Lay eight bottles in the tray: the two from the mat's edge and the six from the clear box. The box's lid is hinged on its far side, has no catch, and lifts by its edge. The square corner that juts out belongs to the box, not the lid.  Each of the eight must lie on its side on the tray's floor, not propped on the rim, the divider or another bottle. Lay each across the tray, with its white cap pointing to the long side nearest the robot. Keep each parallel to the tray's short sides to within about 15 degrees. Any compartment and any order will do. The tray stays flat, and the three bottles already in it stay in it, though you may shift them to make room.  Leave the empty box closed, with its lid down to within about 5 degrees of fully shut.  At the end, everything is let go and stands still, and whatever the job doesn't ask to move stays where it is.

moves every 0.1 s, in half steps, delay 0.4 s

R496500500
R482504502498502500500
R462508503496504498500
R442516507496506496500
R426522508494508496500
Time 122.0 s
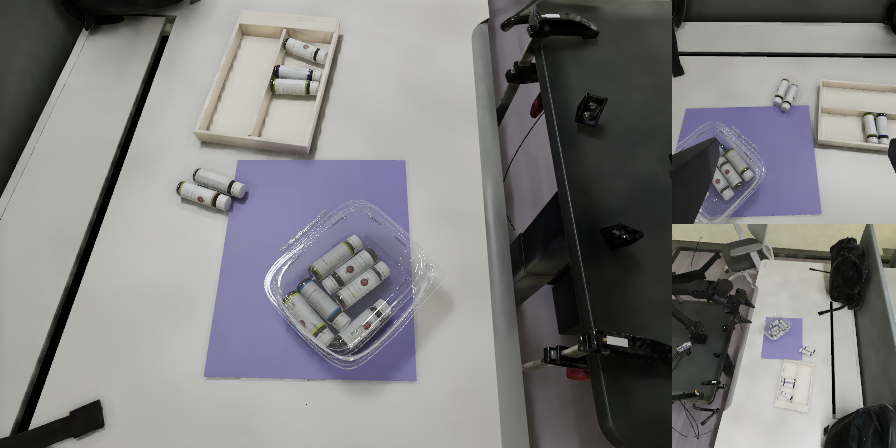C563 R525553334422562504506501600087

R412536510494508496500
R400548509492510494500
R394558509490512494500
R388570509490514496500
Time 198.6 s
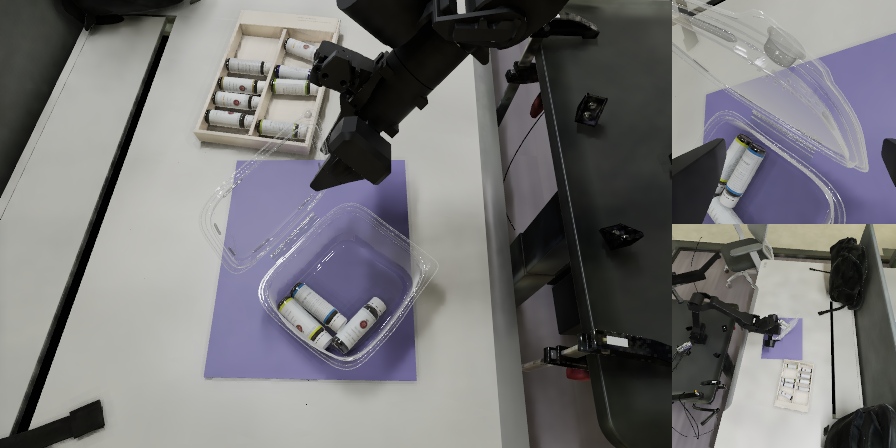C563 R495609323435571472509544589080

R490476492492514490469
R498496498498506496491
R502504502500500498509
hold
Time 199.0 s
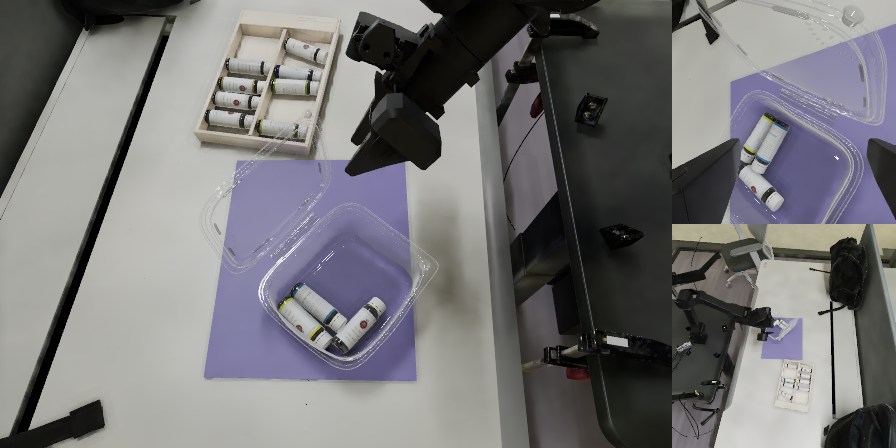C563 R502599318436572472513546588054

hold
hold
hold
R496506494500502496500
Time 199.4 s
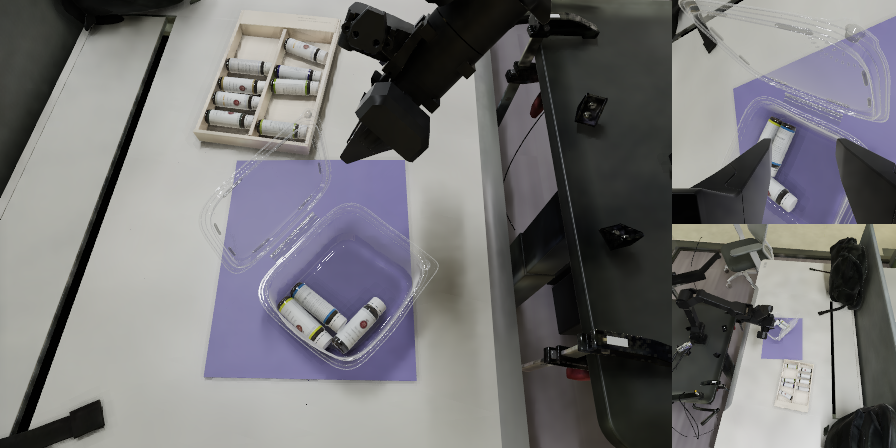C563 R502597318438573473519548586032

R486522482500510488500
R475544461503518478500
R469568445505528468500
R472580431511532466500
R478584423515534468500
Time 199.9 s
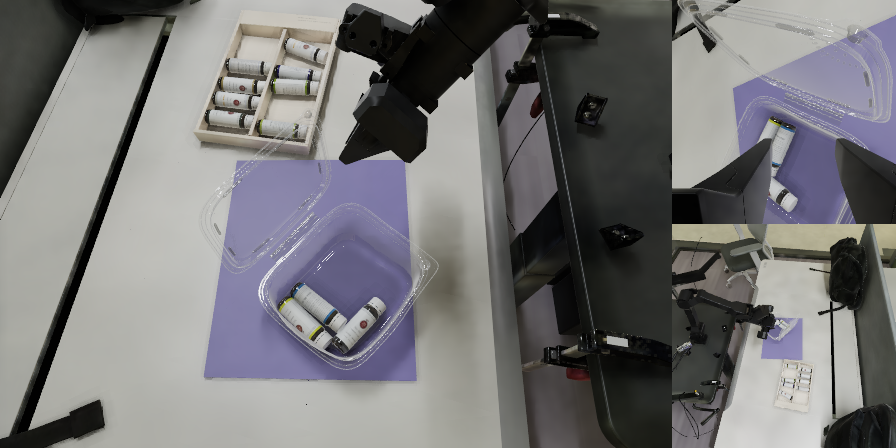C563 R501598317439574474520547586032

R488580424519534474500
R494572430520528483500
R501558444520522489500
R501534468514514494500
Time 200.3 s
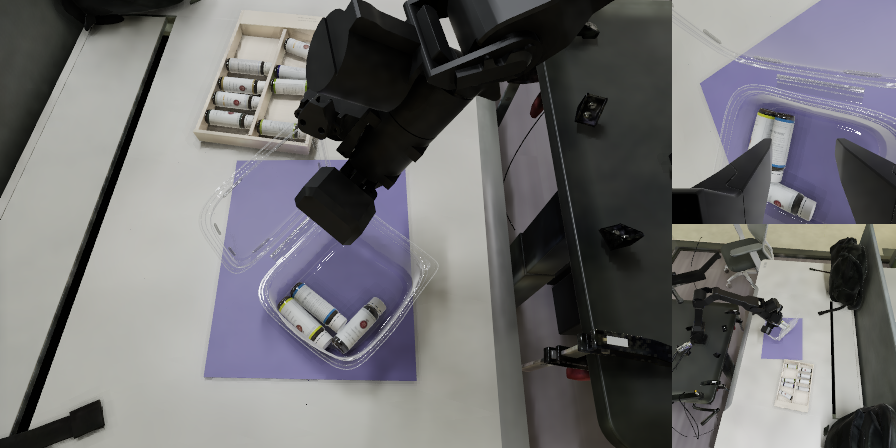C563 R496612305452587489545535582032

R500514488506506498500
hold
hold
hold
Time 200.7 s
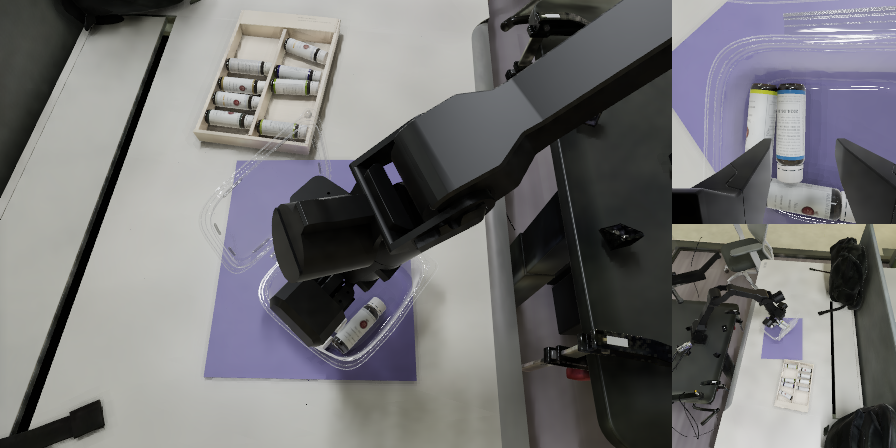C563 R495625292462592509562517577032

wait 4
R498510498
R496522498
R496530498
R496530498
R496530498498498500500
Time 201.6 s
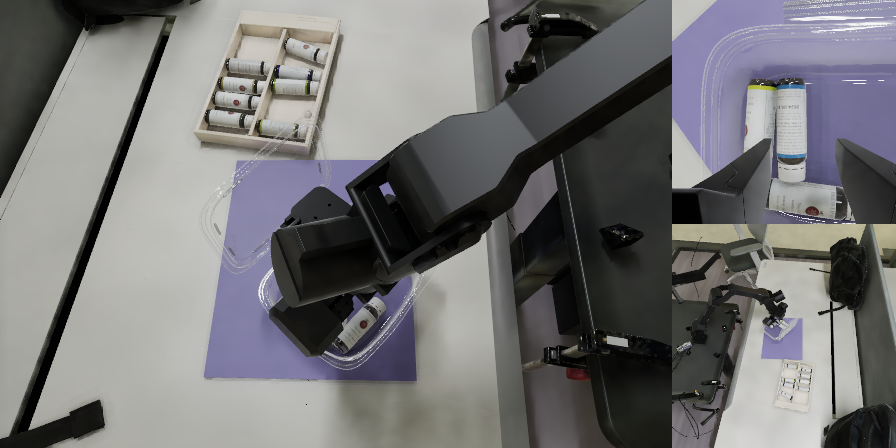C563 R495626292463592511563516576032

R496530496
R496532496
R494530498
R496530500
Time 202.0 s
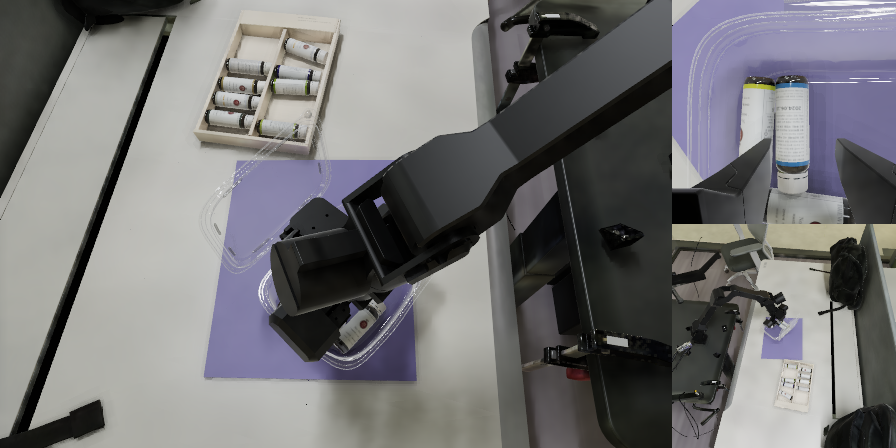C563 R495631291463592511563516576032

R498524496
R498520500
R502506506
R510498512
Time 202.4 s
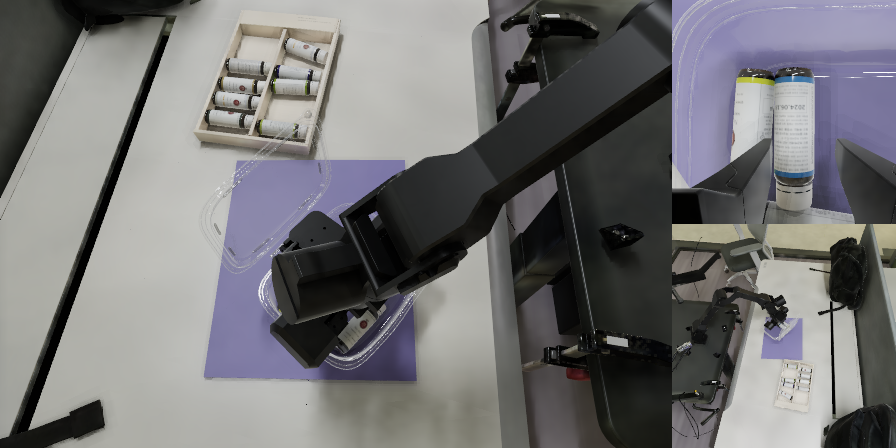C563 R494638291463592510562517577032

R508492508
R502492502
R498498496
R494502494
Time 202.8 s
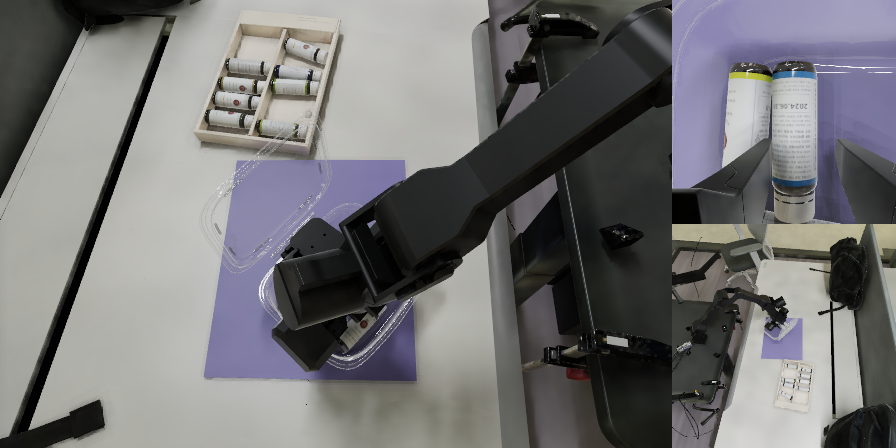C563 R494640291463592510562517577033

R496512496
R496518496
R498516498
R498510498
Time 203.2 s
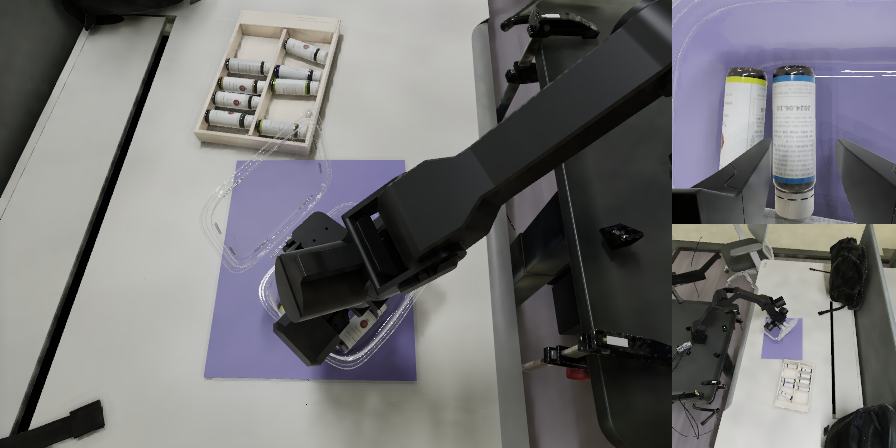C563 R494639291463592510562517577033

R498506498500500498485
R496504496500500498485
R494500496500500500494
R496500496
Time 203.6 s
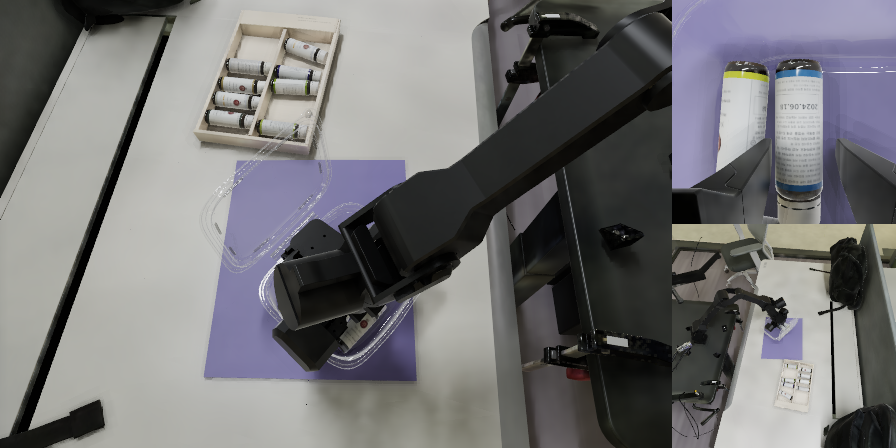C563 R494642291463592510562516577033

R500482500
R504462502
R504426502500500500506
R500402500
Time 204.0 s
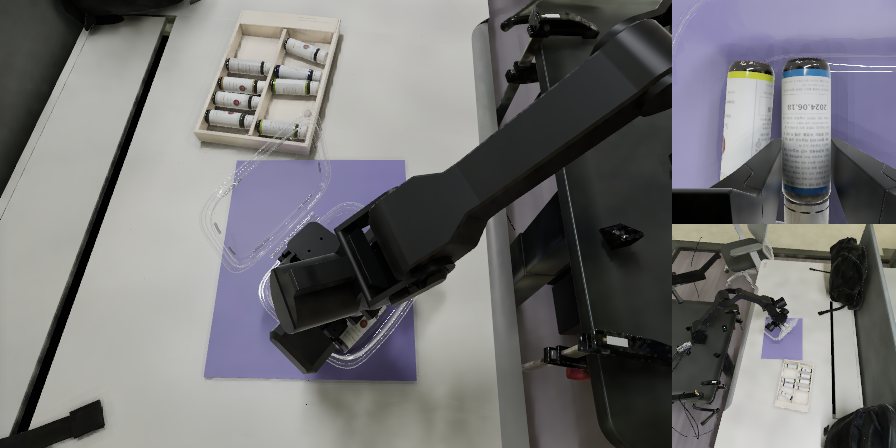C563 R493642290463592510562516577022

R500390506506486504500
R502384510514472510500
R501384522520466513500
R503386532520466513500
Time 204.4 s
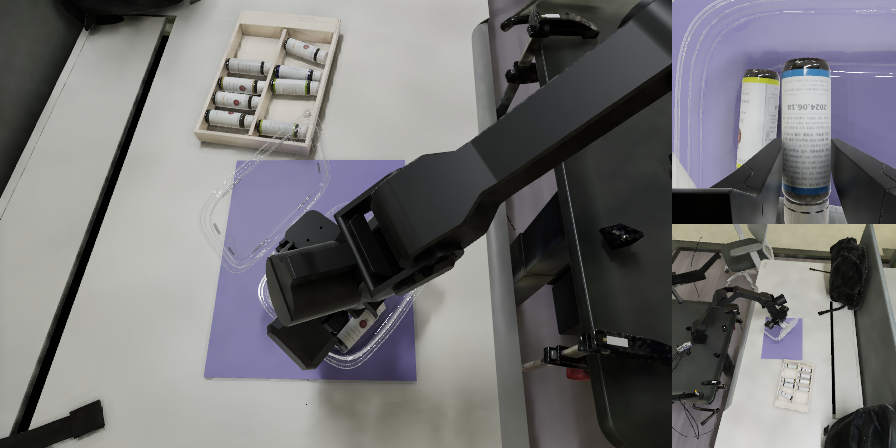C563 R493633290464593510562515577022

R503392548520466511500
R503396556520466511500
R504402564516472508500
R506404570514478508500
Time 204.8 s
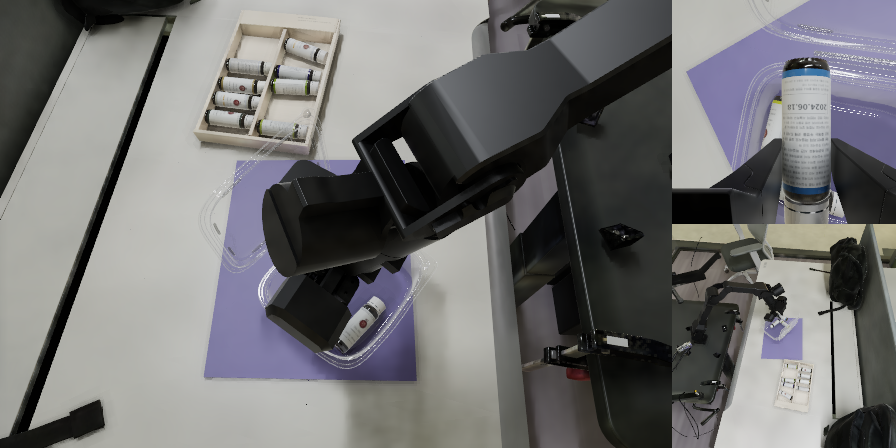C563 R493610293456589511546512588022

R506412576508488504500
R506416580
R508422586
R508424590
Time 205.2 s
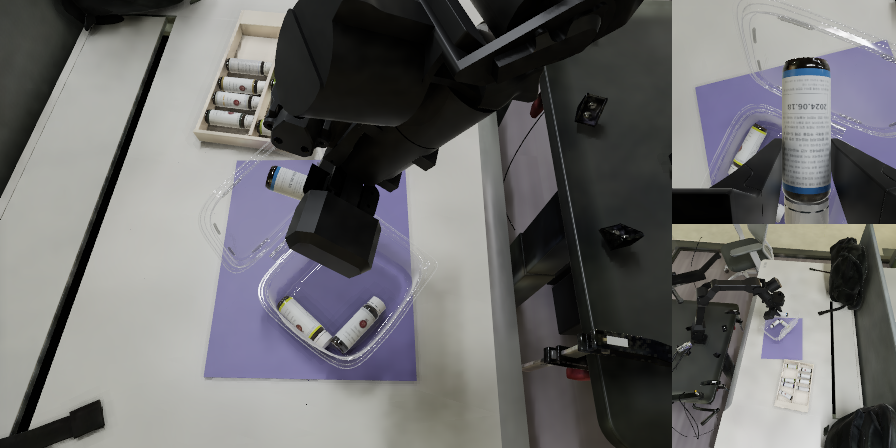C563 R493589304448585510525504597022

R508428594
R508432596
R505462556
R502488518
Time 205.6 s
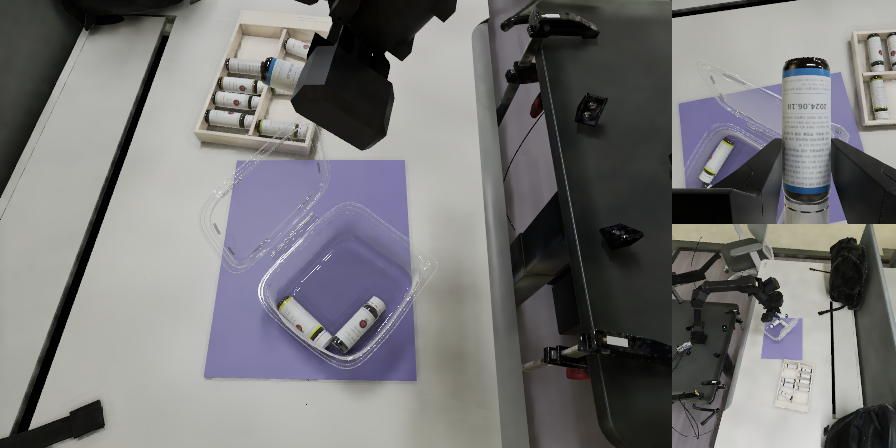C563 R494572321446584510522503598022

R498502496
hold
hold
hold
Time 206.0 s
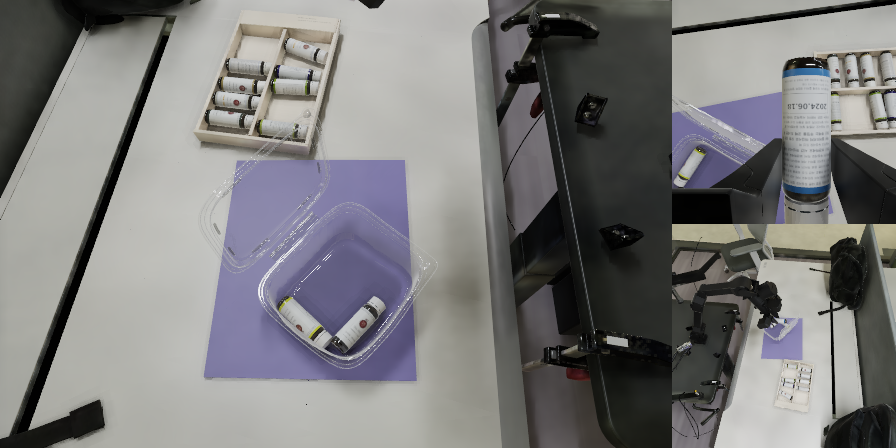C563 R495561336446584509521503598022

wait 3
R490512508
R467548529502500494500
R443600557502498486500
R430650588503498480500
R431682608501496478500
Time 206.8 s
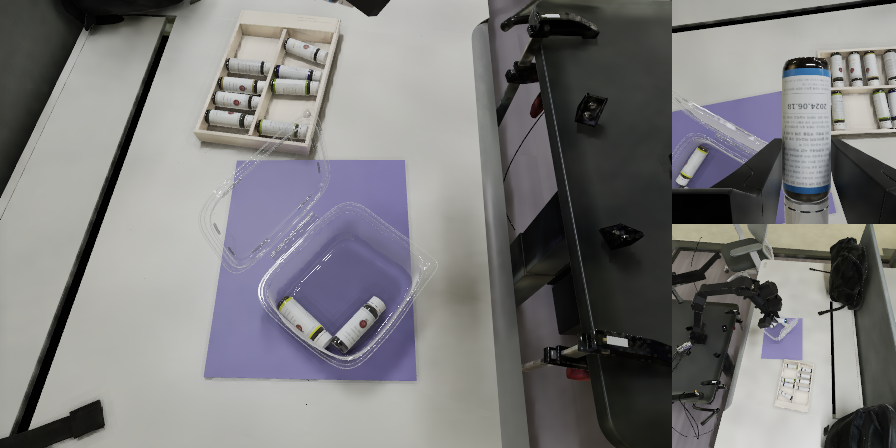C563 R495562335446584509521503598022

R447702621501496478500
R469704619499496480500
R489690606496498482500
R504654580494498486500
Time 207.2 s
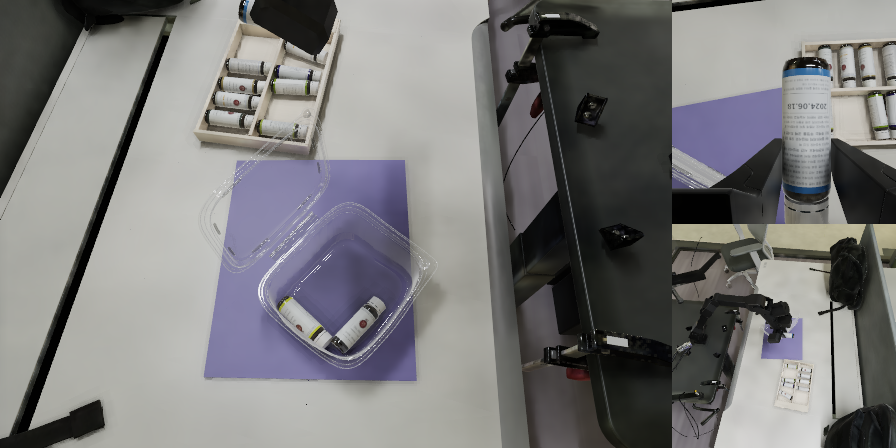C563 R484584348454588510521500598022

R507596550496498492500
R504538518
R500506504
hold
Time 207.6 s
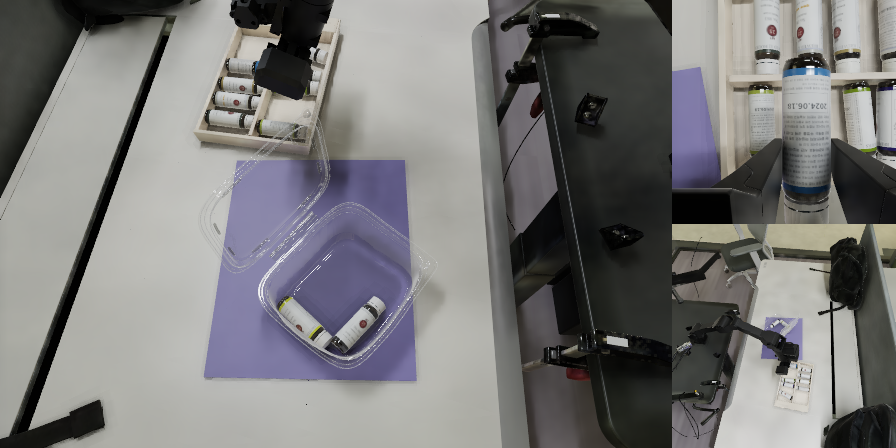C563 R479624371467594507520499598022

hold
hold
hold
R500510500
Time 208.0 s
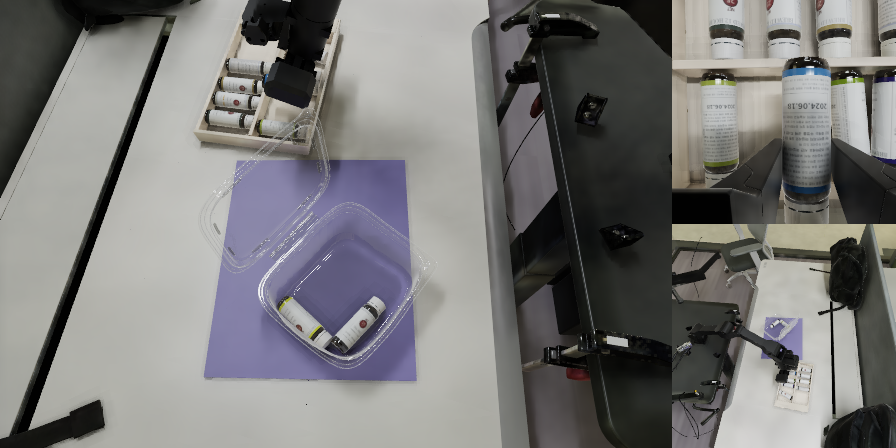C563 R480632375469595506519500598022

R500522500502498502500
R502530502
R502532502
R500520500
R500522500
R500526500
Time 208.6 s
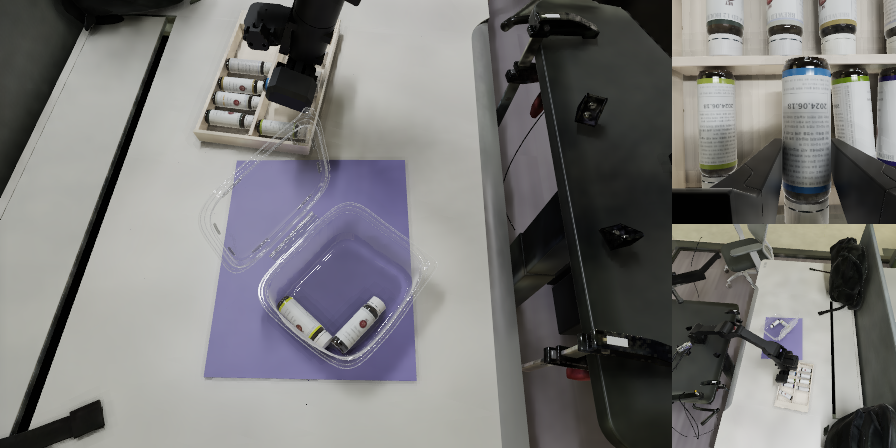C563 R480635375468595506518500598022

R500520500
R506510512
R505502522
R505502528
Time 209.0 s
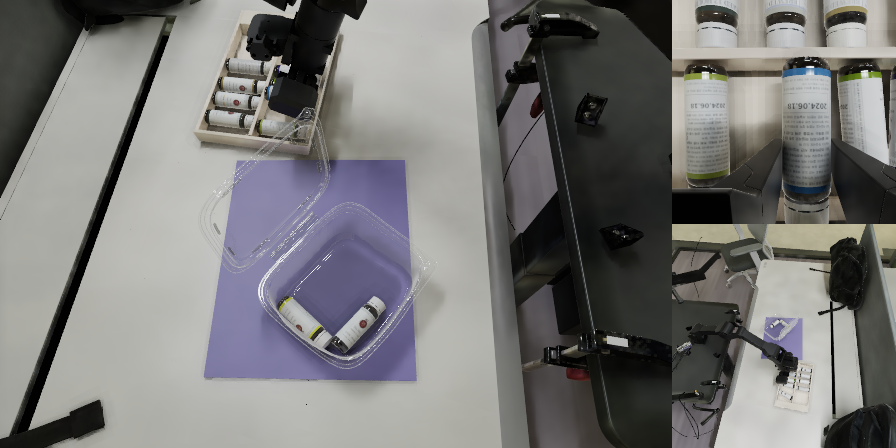C563 R480639375467594506518500598022

R505502528
R507502528
R507502526
R504506514
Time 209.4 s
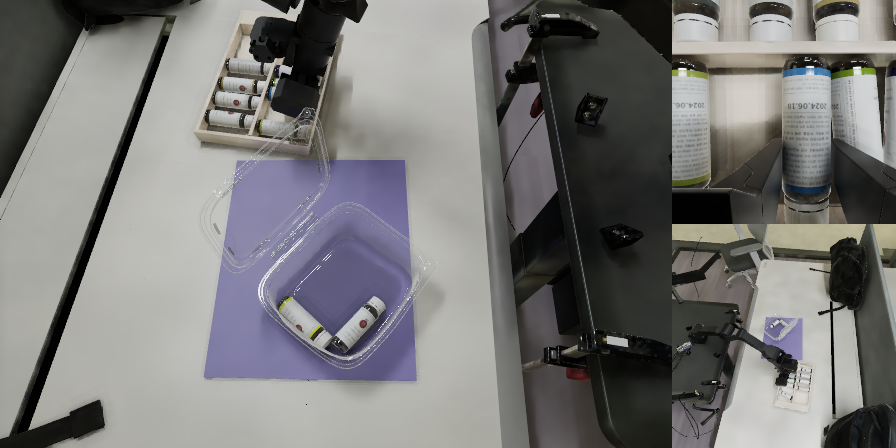C563 R480641378467594506518500598022

R502510506
R502508500500500500514
R500504500500500500507
R500498498
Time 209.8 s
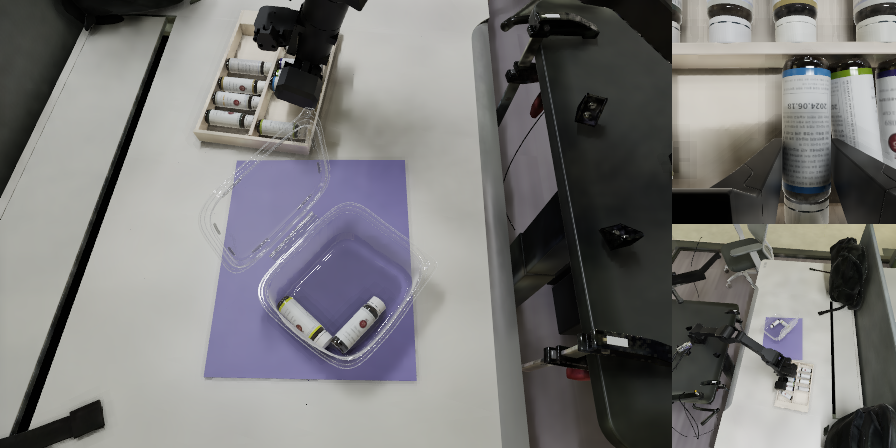C563 R481641383467594506518500598022

R504496502500500498494
R508466500
R514436500
R511410478496506504505
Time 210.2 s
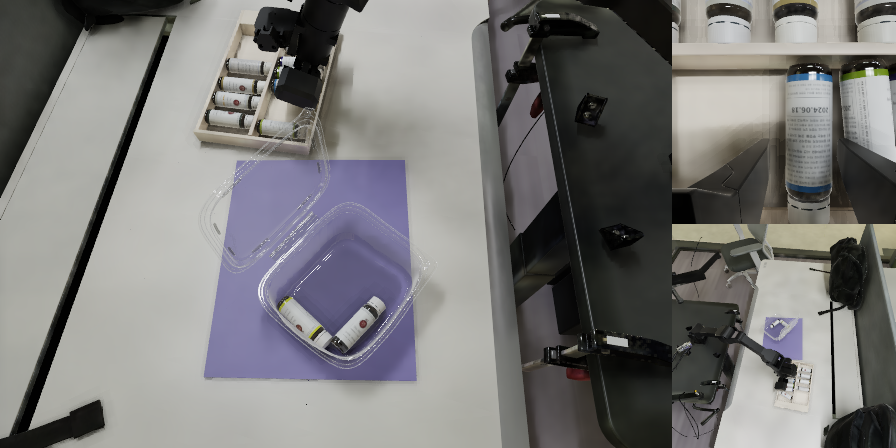C563 R481641383467594505518501598029

R507402458492512506506
R508410434490514508500
R510416424492516508500
R510426416492514508500
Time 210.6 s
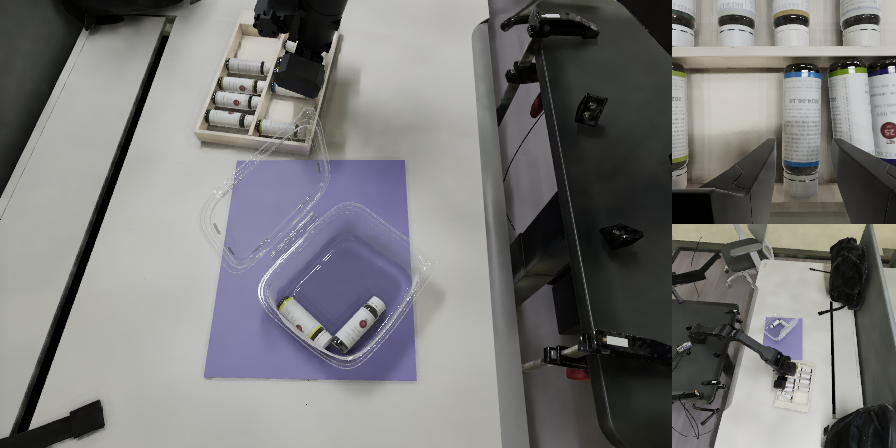C563 R483633382467594506518500598029

R508430414490514508500
R510432410490514508500
R510432408492516508500
R510434406492516508500
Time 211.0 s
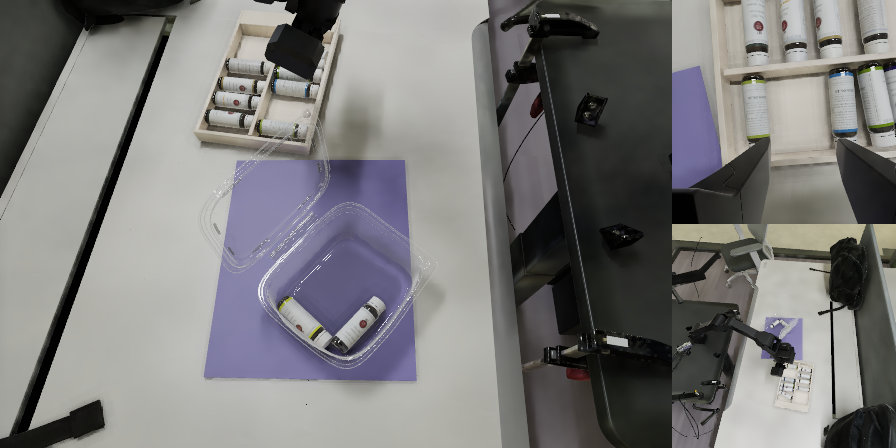C563 R484614369463593504527507596034

R510436408490516508500
R510438408490514508500
R510438408490514508500
R510438406492514508500
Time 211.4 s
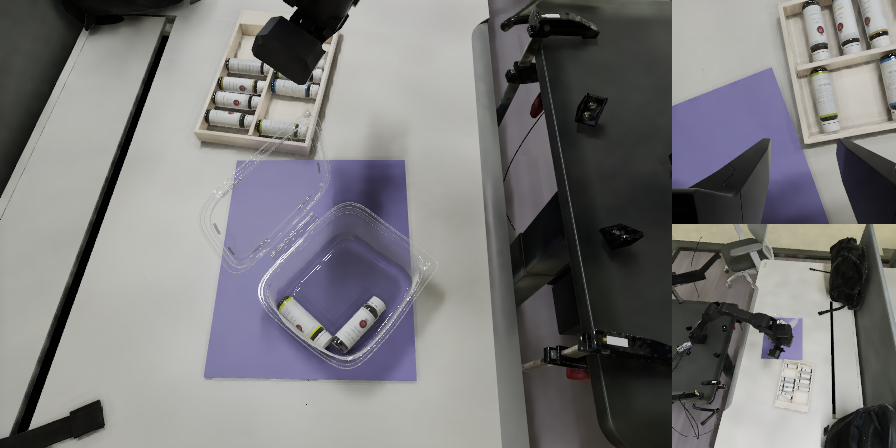C563 R485600351458591503536514592034

R510436404492516508500
R510438406492516508500
R510440406490514508500
R505464444494508504500
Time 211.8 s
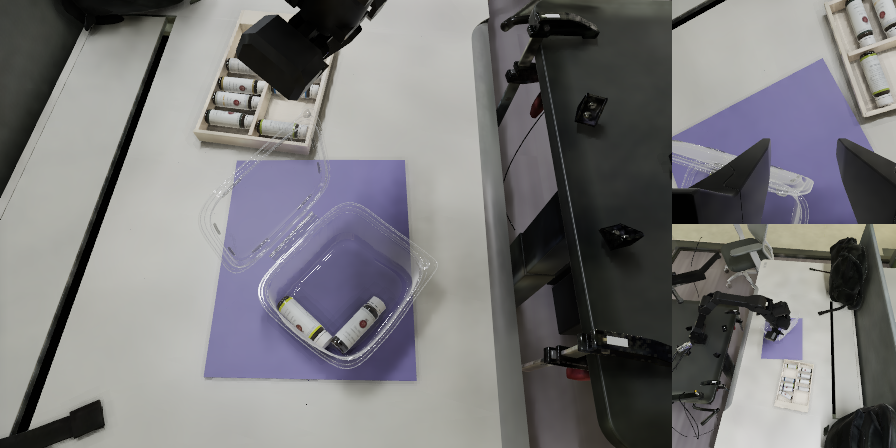C563 R487587333453588502545522587034

R502488482
R500504504
R500506504
R500502500
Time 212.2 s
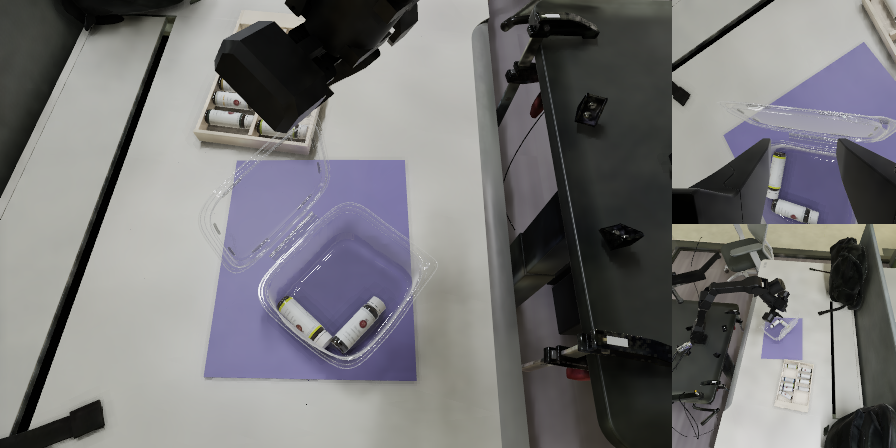C563 R489574314448586502551529581034

hold
hold
hold
hold
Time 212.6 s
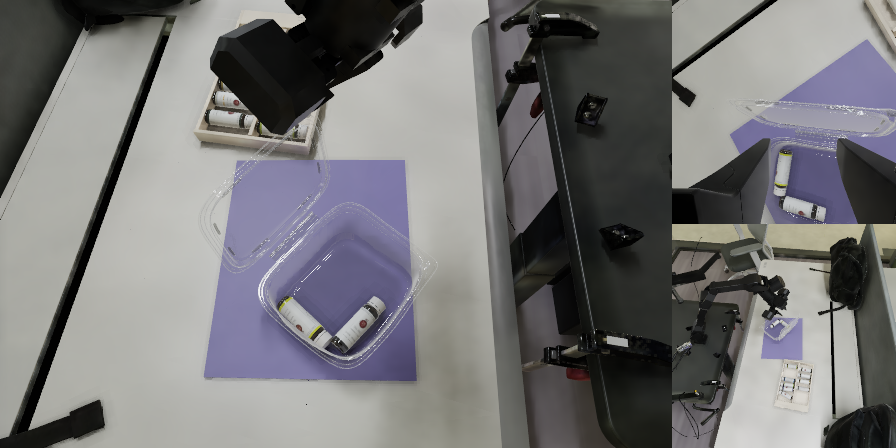C563 R489574313449586502552529580034

R496512494
R489542480496504498500
R479582461494506498500
R477618443492510496500
R488644434490510494500
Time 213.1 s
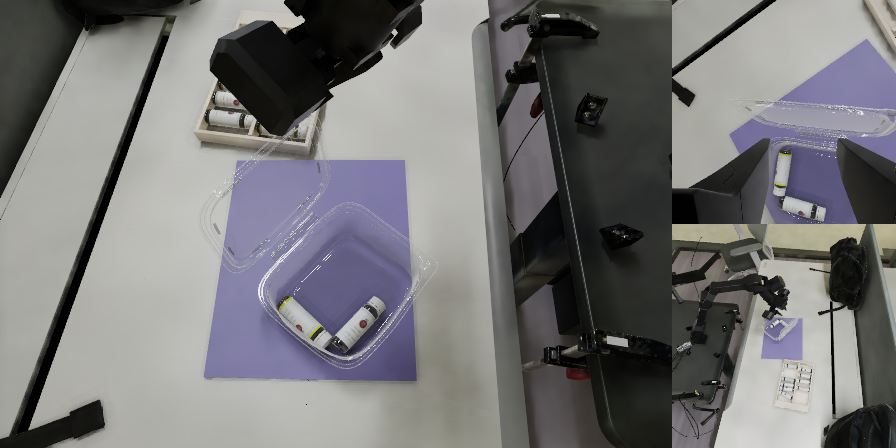C563 R488574313449586502552529580034

R500650432490512496500
R514648438490512496500
R523632449492510496500
R527602461494508498500
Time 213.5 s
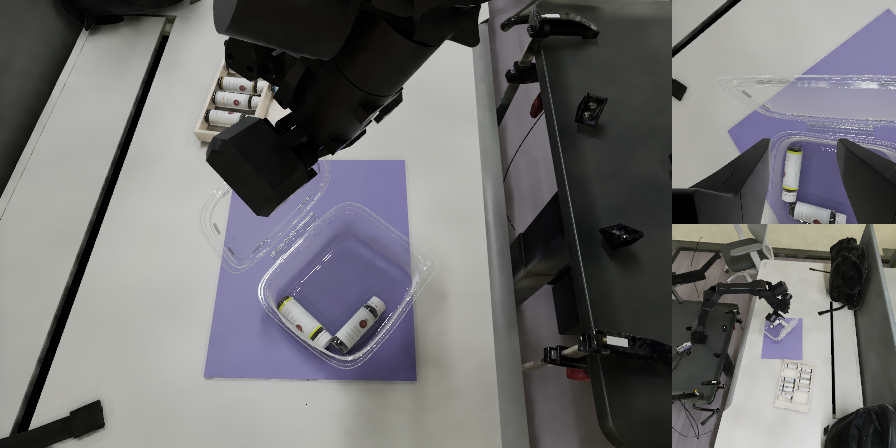C563 R486593305451587502556530577034

R521562479496506498500
R508524492
hold
hold
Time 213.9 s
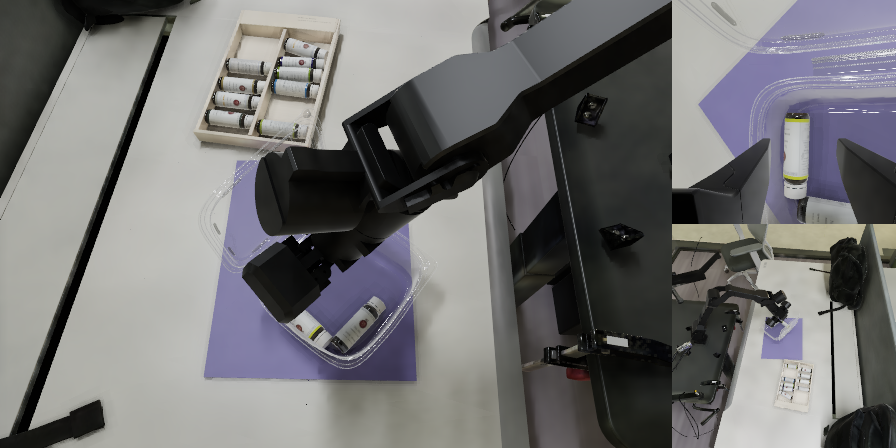C563 R489621293454589500563532571034

hold
hold
hold
hold
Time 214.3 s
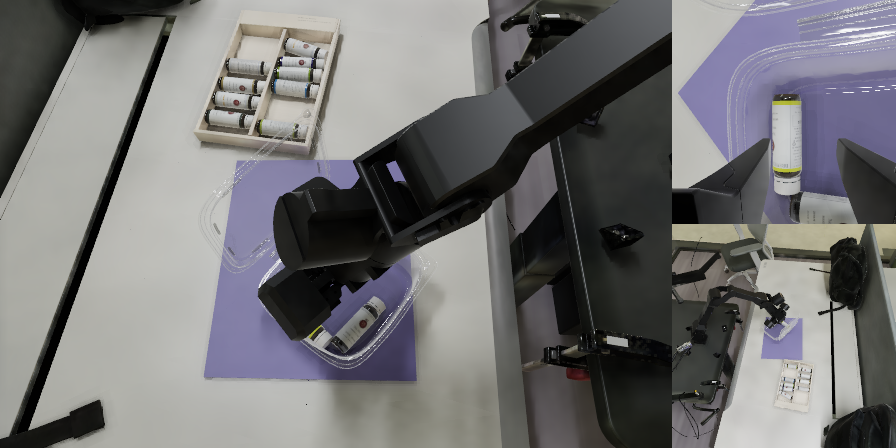C563 R491626292455589500565533569034

R496510498
R492520494
R492528492
R496518496
R494518496
R492522494
R492528492500498500500
R496516496
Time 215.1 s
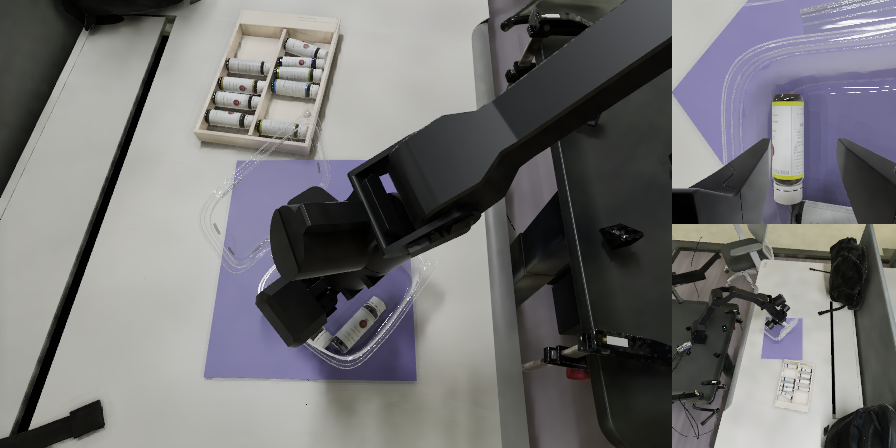C563 R490630291455589500565533569034

R496518496
R492522494
R490528492
R494516496
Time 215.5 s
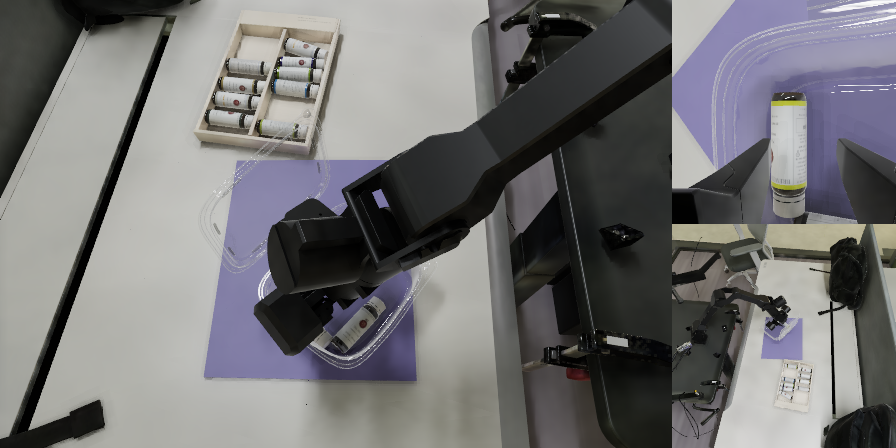C563 R489634289455589500564533569034

R496510498
R498512498
R506508506
R516500516
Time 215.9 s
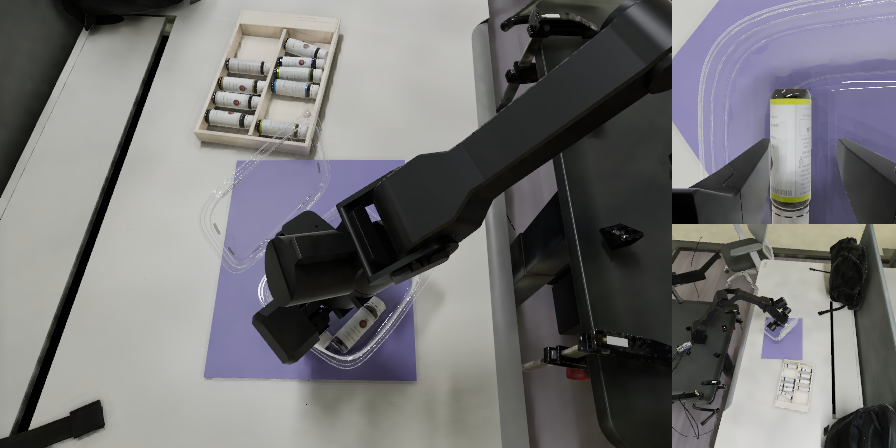C563 R488638288455589500564533569034

R518498518
R510496508
R502496500
R494498494
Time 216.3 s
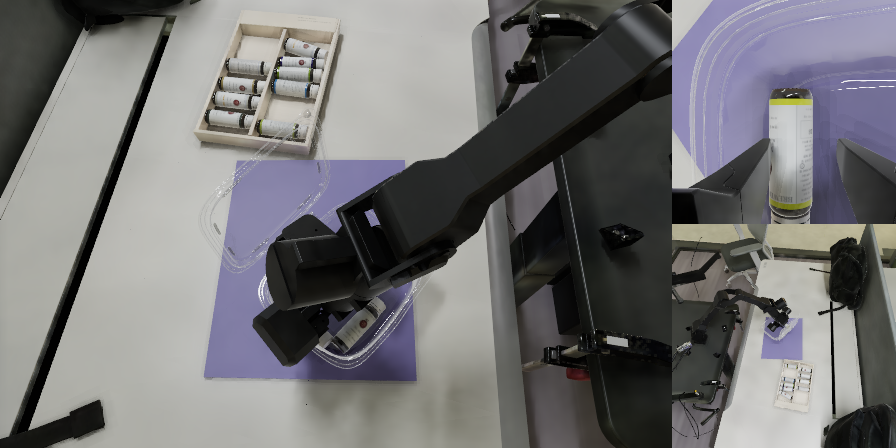C563 R488640289454589499564533569034

R488502490
R490510488
R496518494
R498516496
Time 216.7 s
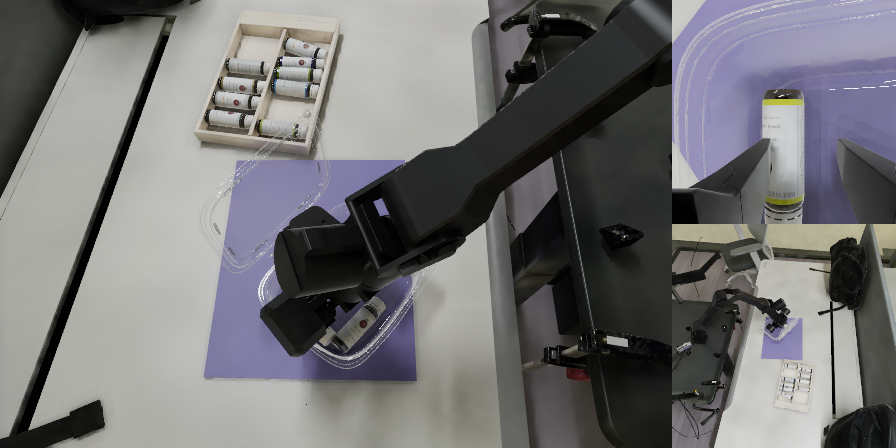C563 R489639290455589500564533569034

R498510498
R496506496500500502484
R494502494500500502484
R496502494500500500495
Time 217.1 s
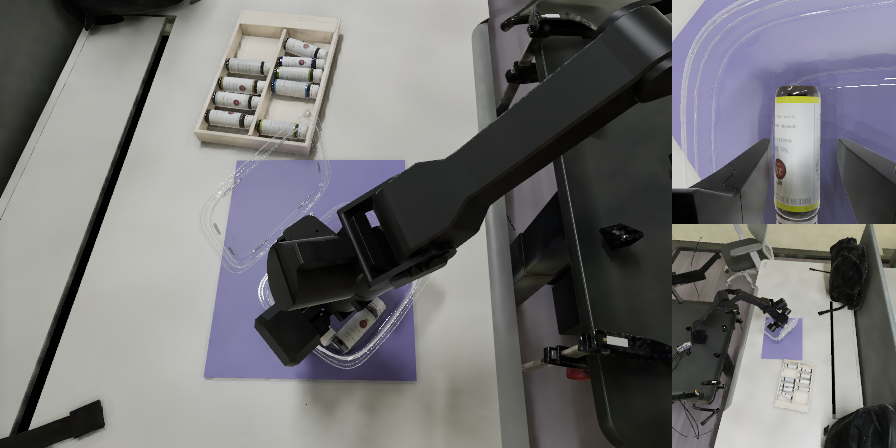C563 R488641288455589500564533570034

R498502498
R502482500
R506462504
R504428504500500500506
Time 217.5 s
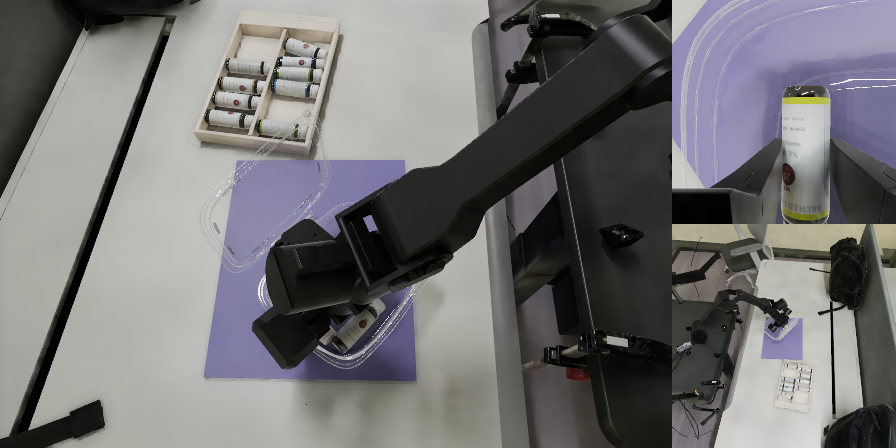C563 R487642288454589500564534569022

R502406500
R500392502510490508500
R500390506520478515500
R496390512526472519500
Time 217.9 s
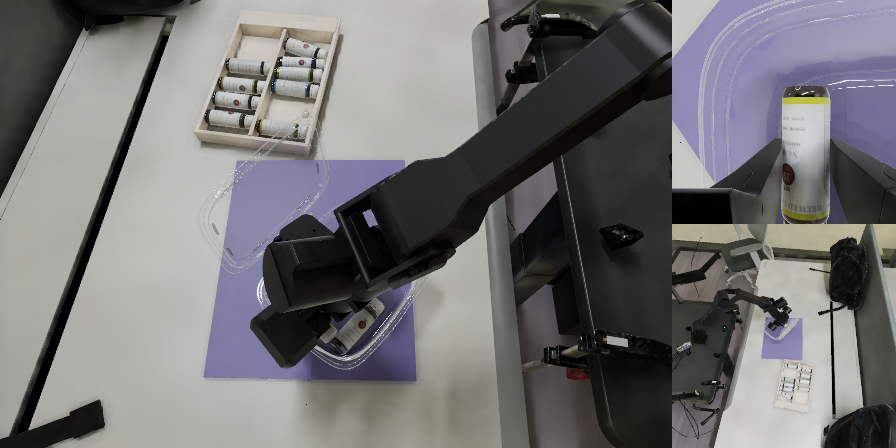C563 R487637288455589500564533570022

R496390518525472521500
R493392526523474521500
R491396532524474519500
R487398542526474519500
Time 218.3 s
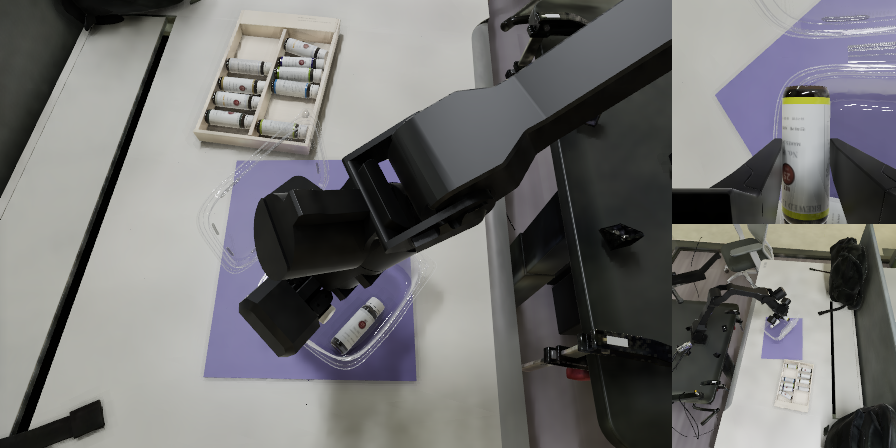C563 R487616288449586502555531578022

R485398548526474519500
R481404556522478517500
R478408561516482514500
R478416567508490508500
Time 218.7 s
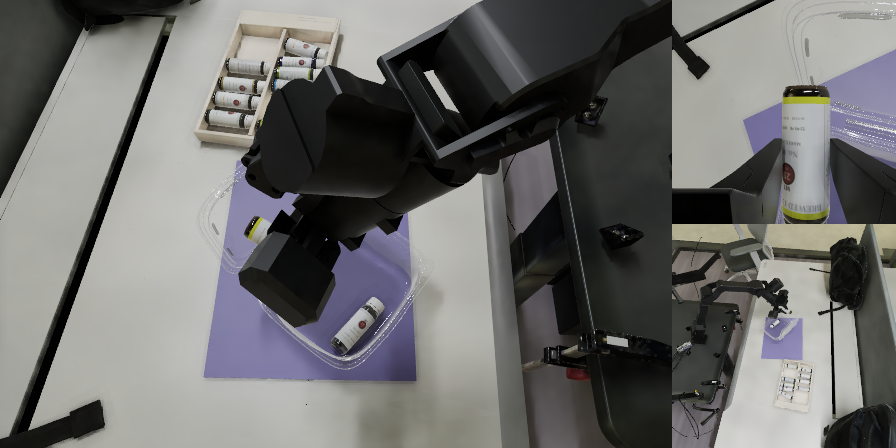C563 R484595293437577504534524591022

R476420571504496502500
R474430579
R472434581
R485462552
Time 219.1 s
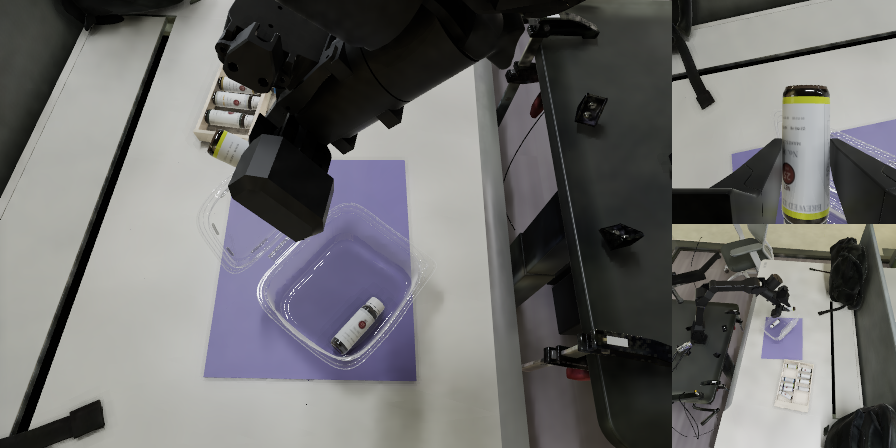C563 R480576305428570503518515597022

R496488514
R500504496
hold
hold
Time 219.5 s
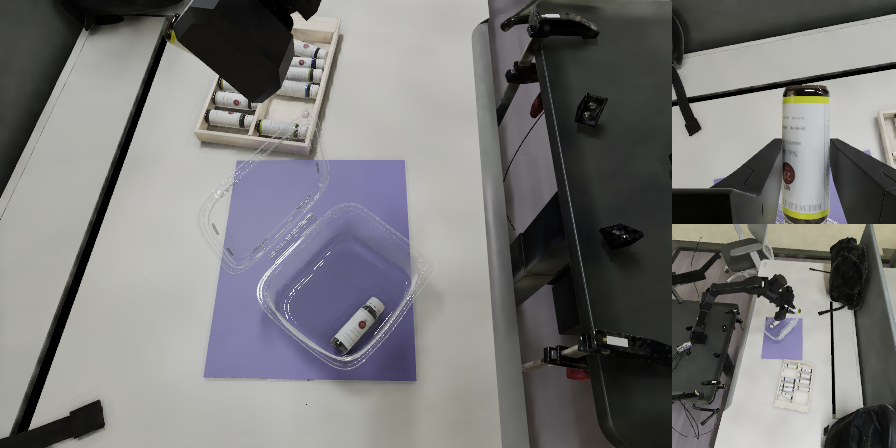C563 R474562320428569503518514597022

hold
hold
hold
hold
